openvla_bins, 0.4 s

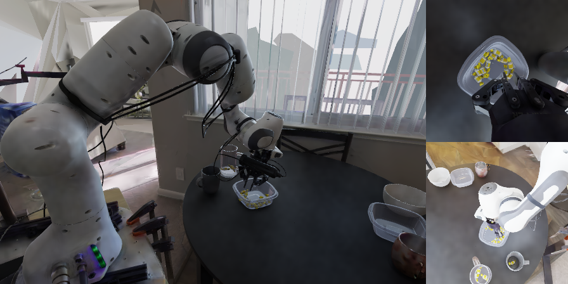R 156 195 965, -21 86 46, -88 -37 30, 25. Camera 611, 1 -92 -38

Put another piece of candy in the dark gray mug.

128 137 132 127 127 128 72
